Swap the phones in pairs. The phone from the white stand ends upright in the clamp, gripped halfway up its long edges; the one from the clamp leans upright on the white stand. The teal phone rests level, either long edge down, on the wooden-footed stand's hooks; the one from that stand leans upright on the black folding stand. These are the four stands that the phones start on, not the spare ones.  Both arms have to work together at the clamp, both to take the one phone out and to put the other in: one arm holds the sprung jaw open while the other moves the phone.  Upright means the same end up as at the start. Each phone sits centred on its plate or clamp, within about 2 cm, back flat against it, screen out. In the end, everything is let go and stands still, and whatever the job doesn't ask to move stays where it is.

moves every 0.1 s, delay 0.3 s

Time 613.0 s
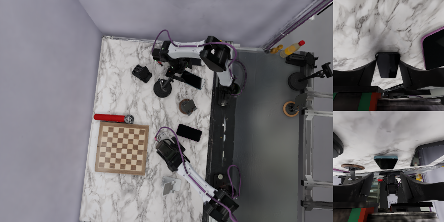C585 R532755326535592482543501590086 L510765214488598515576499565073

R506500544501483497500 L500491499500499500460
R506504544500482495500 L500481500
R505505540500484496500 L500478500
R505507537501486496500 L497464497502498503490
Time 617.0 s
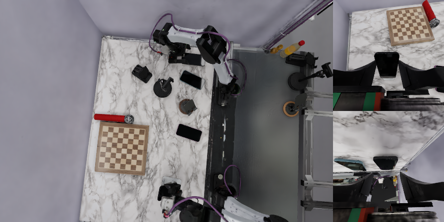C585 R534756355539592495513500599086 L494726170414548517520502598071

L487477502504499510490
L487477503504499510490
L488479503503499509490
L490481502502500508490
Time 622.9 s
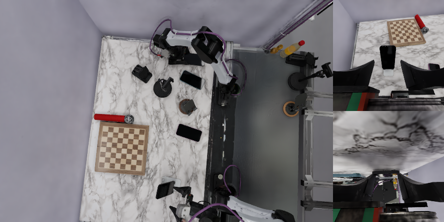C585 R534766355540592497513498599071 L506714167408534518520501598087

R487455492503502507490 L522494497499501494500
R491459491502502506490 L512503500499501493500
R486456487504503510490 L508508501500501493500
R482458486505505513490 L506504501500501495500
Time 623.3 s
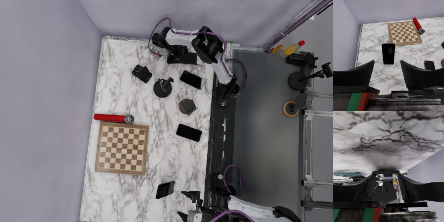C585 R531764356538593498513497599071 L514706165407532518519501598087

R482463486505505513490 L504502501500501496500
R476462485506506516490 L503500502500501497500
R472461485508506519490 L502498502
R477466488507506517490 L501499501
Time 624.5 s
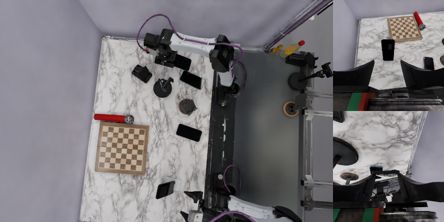C585 R510741344502599513526487596071 L517708165409539518519501598087

R457466493512509529490
R453464491514509531490
R452465491514509533490
R452466493514510533490
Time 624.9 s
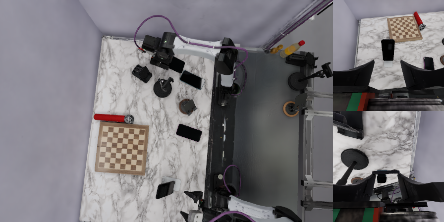C585 R501736340486597519533486593071 L517708165409539518520501598087

R451468493513510534490
R449467493513510535490
R449466491513511537490
R450464489513511538490
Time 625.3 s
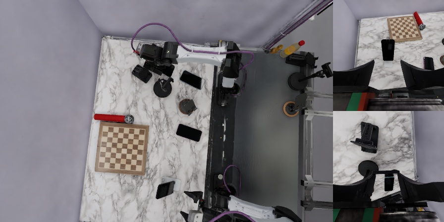C585 R490731334466589529540485590071 L517708165409539518520501598087

R460464495511509532490
R463465498510509531490
R466466501509509530490
R473470504507509527490
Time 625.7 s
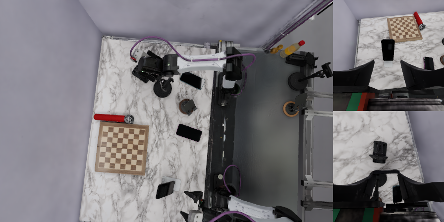C585 R478731326449576540547486587071 L517708165409539518520501598087

R476475505505507522490
R478477510504506519490
R480479514504505517490
R483485513503505514490
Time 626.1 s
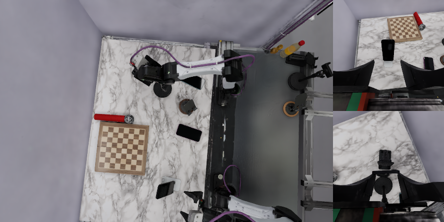C585 R473731323441567545552488585071 L517708165409538518520501598087

R486489513503504512490
R486491513503504510490
R486494513503504510490
R486496513503504509490
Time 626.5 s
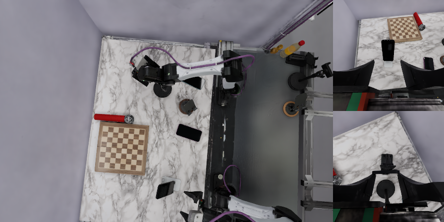C585 R470729324438563546553491584071 L517708165409538518520501598087

R487494513503503509490
R488491513503503509490
R490488513503503509490
R490487513503503509490
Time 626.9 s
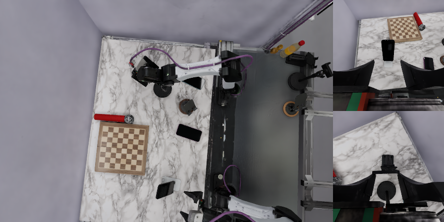C585 R468732324437562546553491584071 L517708165409538518520501598087

R491487513503504509490
R491488513503504509490
R492488512503503508490
R492487509503502507490
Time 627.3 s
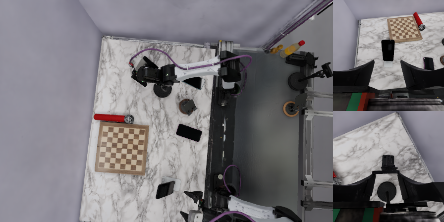C585 R468732324437562546554492584071 L517708165409538518520501598087

R493488505502501506490
R494489501501500505490
R497492499500500503490
R499495499
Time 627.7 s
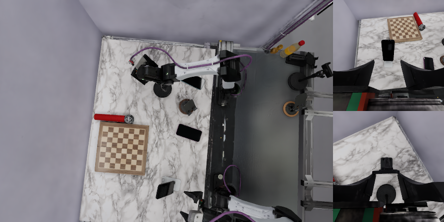C585 R467731327436559549556492582071 L517708165409538518520501598087

R501496499
R501497499
R501497499
R501497499
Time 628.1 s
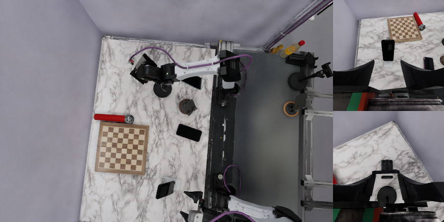C585 R466730328434556550557493582071 L517708165409538518520501598087

R501497499
R501497499
R501497499
R501497499
R501498499
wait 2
R500502499
hold
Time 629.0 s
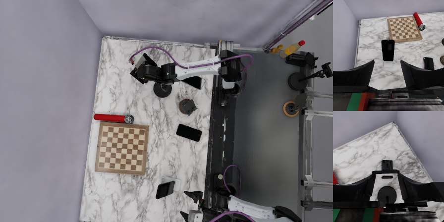C585 R466729328434556550557494582071 L517708165409538518520501598087

hold
hold
hold
R498503500
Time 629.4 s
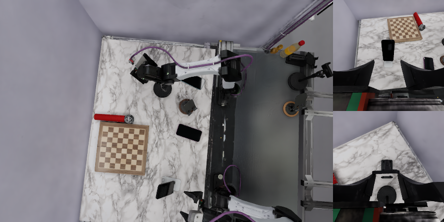C585 R466729328434556550557493582071 L517708165409538518520501598087

R496506501
R495509502
R494513502500501500490
R494516502
R494519502
R495520502
R496523502
R498526501
R498526501
R498526501
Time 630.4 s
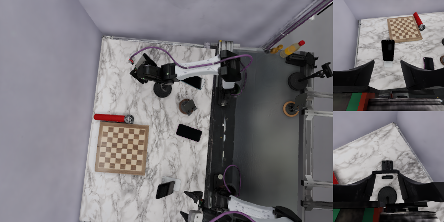C585 R465729328433555550557494582071 L517708165409538518520501598087

R498522501
R498519501
R497517501
R497517501
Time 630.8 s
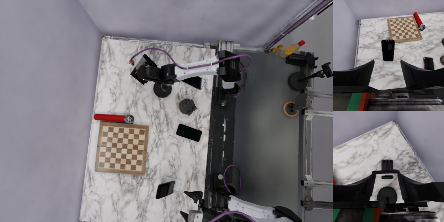C585 R466732328434556550557494582071 L517708165409538518520501598087

R497517501
R497517501
R498516501
R499510501
R500503501
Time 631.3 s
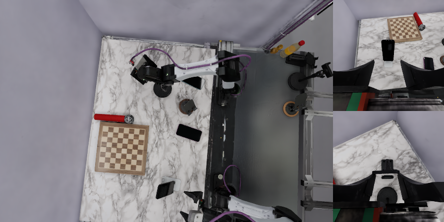C585 R465733328434556550557494582071 L517708165409538518520501598087

R501503501
R501503501
R502503501
R502503500
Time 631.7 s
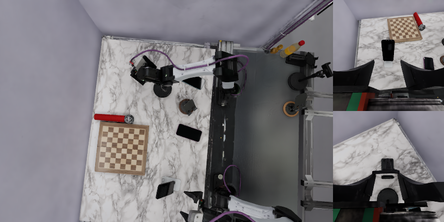C585 R465735328434555551557494582071 L517708165409538518520501598087

R502503500
R502503500
R502503500
R502503500
R502503500
R502503500500500499517
R502503500500500499517
R502503500500500499516
hold
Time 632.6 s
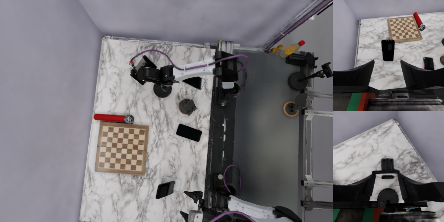C585 R465735328434555551558494581071 L517708165409538518520501598087

R500498500
R500497500
R500497500
R500497500
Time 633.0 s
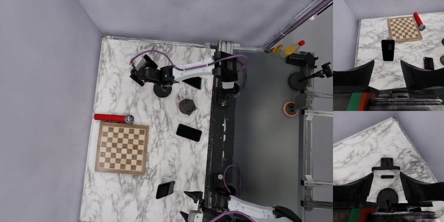C585 R465737328435556551558493581086 L517708165409538518520501598087

R500497500
R503494497
R507490494
R515480489
R523470485499499501500
R530456485496499502500
R533447486493498504500
R541447489490497503500
R547451489487495501500
R550463488486494499500
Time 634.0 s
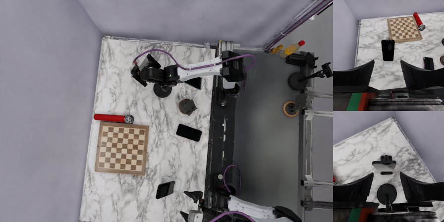C585 R471727326434556550559496581086 L517708165409538518520501598087

R550474489486495497500
R548484488487495496500
R549494486487494494500
R551498485487494493500
